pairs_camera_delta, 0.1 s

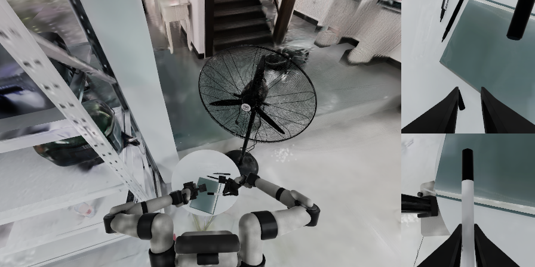R 149 377 1100, -56 67 49, 8 -54 84, 14. L -30 355 1124, 40 14 91, 23 94 -25, 27. Camera 1182, -3 -64 -77

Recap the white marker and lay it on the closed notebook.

R: position x=-52 y=+13 z=+4 rotation rx=+8.9 ry=-0.4 rz=-0.8 grip=-14 | L: position x=-29 y=-3 z=+30 rotation rx=-12.9 ry=-2.9 rz=-11.6 grip=+1
